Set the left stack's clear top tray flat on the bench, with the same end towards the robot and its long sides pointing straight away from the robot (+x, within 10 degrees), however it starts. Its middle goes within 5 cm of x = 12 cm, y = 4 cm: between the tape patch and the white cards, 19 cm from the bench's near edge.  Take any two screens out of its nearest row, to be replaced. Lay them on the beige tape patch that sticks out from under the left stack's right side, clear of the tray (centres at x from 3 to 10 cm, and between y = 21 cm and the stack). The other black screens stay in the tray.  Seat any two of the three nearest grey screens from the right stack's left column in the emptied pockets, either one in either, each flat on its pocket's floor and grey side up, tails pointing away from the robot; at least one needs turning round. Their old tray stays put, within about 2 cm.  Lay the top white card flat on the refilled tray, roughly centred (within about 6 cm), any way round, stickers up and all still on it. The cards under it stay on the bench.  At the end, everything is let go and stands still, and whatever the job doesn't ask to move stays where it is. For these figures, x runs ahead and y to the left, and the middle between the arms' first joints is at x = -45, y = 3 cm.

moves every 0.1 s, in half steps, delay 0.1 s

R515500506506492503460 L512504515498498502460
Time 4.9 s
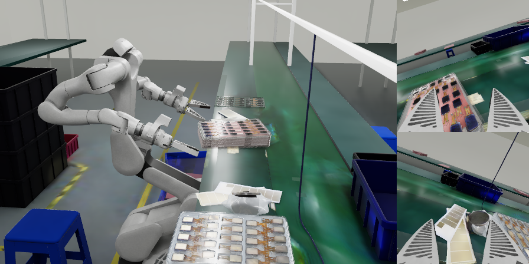C520 R497664626592536487499469405119e342630668 L511658752593534485475528407119e378600825

R532500513513482507460 L526508531496494502460
R565494529523466512460 L547518559495490507460
R591492543532452517460 L563522578493488509460e492546485
R587486583528442513460e695638326 L569520585493486507460e503552488
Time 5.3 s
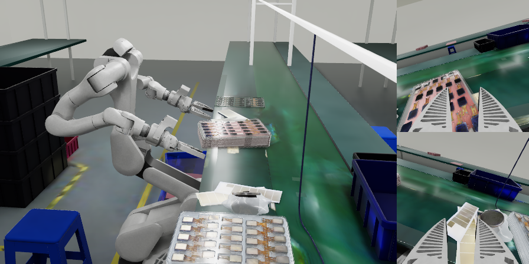C520 R505668632587547514523486404042e357646655 L519662762592538488479523405041e378604824

R573488617519436510483e668574339 L572518589491484507482
R541504634509438507500 L571518585491484507500
R520514645505442506500 L571518583493486507500
R502518653500444502500 L573516585493486507500
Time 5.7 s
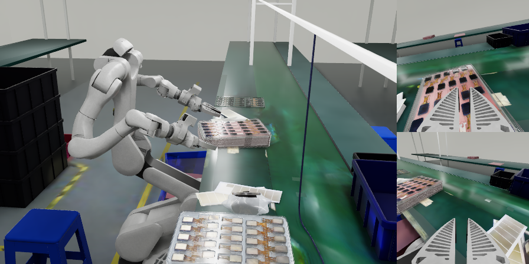C520 R514669660568549555563499422024e384661631 L532667780590543496488515402023e383612823

R496518649498448498500 L573516585493486507500
R492518650496450498500 L573516583493486507500
R492518648496450498500e593494450 L573516585493486507500
R496516645498450498500e610490458 L574514587493486507500
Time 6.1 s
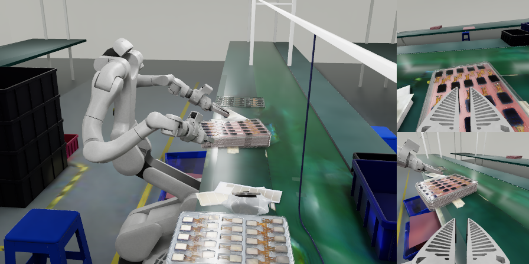C520 R510674694542549576588500452024e400661623 L546672796587549502498508400023e394617825

R499518639496452496500 L574514587491486507500
R503512640496452496500 L573516583491486509500
R505510642498452496500 L573516583493488509500
R511506636499454494500 L559506566494490505500
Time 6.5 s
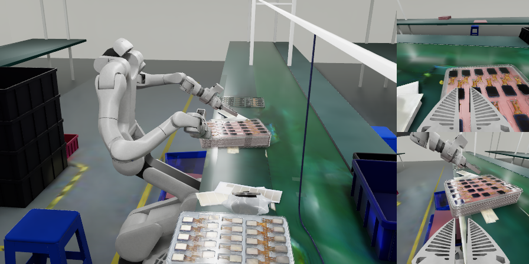C520 R506680725511551585599501486024e423659623 L560678814583555507507502400023e406618827

R510504632500456496500e634466548 L543500548496492502500
R512498595500470496500e604464531 L522500522
R520490556499484494500 L511496505
R513494527500492496500
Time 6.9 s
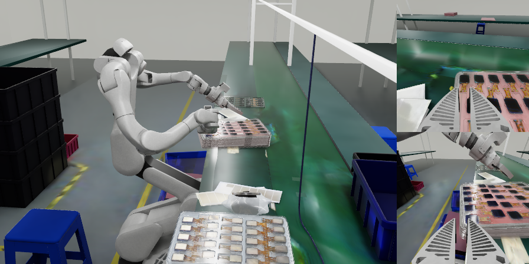C520 R507682745492551586600499509024e442655630 L565678820582556509511500401023e413617828

R503494510
hold
hold
hold
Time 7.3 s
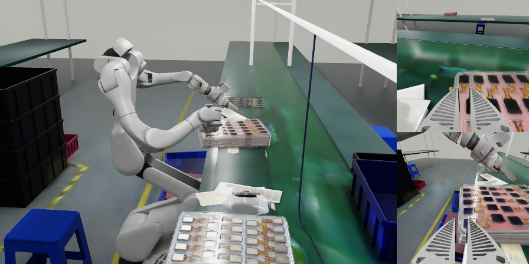C520 R507682747491551586599499511024e445654632 L565678820582556509511500401023e415617828

R499506510 L517508508
R498512518 L536514516
R497518528 L557506528
R495520533e508496501 L568500533
R495520531e510494499 L566496531
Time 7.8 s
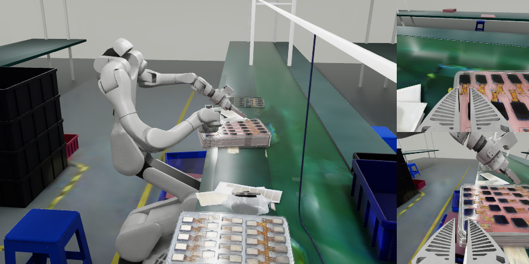C520 R505685752491551586599499511024e445654633 L573684822581558508510499401023e421616828

R505510513 L545486523
R503508508 L536488518
R499508508 L532502515
R501510506 L532502517
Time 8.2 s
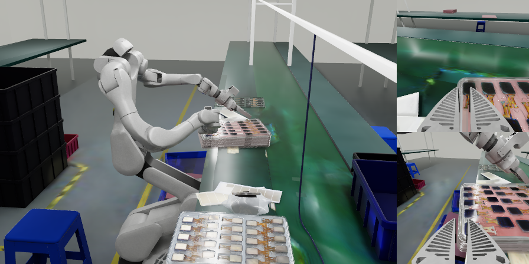C520 R506687754491551585599499511024e446654633 L580686825581558508510500401023e428616827

R501510506 L530496515
R500510504e505496491 L523494512
R498508504e507494489 L519494510
R506504497 L515494508
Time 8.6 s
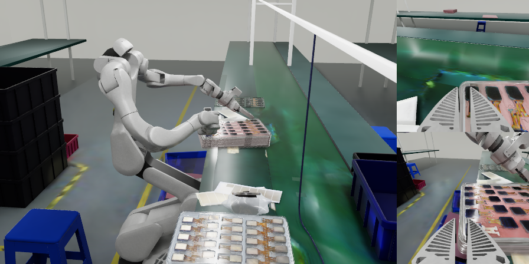C520 R505689755491551585599499511024e446654633 L584687827582557508510500401023e432616826

R504504500 L511498505
R500506500 L508502503
R500506502 L506504503
R500508502 L506504503
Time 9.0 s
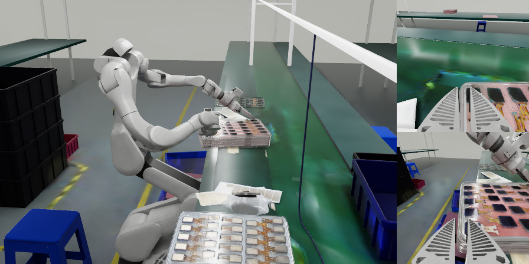C520 R506690755491551585599498511024e446653633 L585688828582557509510500401023e433617826

R500506502 L504504502
R500504502500500500477 L502502502500502498477
R500502500500500500477 L502502500500502500477
R500502500500500500493 L500500502500500500495
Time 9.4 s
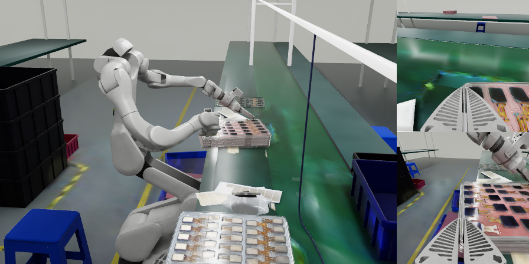C520 R506690755491551585599498511009e446653633 L586688828582556508510499400005e434617826

R500502500500500500493 L500500502500500500495
R500502500500500500493 L498502502500500500495
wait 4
R500494500 L500494502
R500488500 L500488502
R499474494 L501474494
R501460490 L504460485
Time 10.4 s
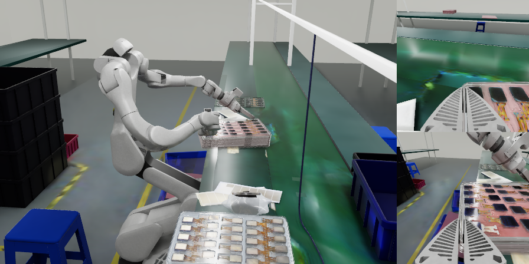C520 R505689755491551585599498511009e446653632 L585686828582557507510499400005e434616826

R501470470502504502493 L510470459502504498495
R499486452502506500493 L515486436502506500495
R496500458 L512494444
R498500460500506502493 L514490442498504498495
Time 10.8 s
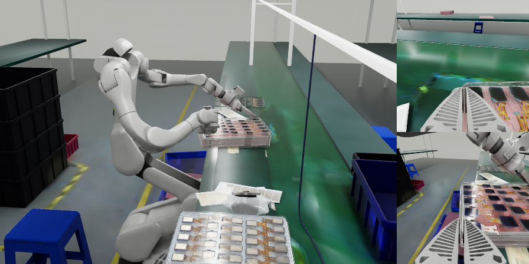C520 R505685748493551586600498509009e444653627 L587684819582557506507501400005e435617826

R497496452500506502493 L517490432498506498495
R497498454500506500493 L515492436498506498495
R497500454500506500493 L517490434500506498495
R497500450500506500493 L516492428500506498495
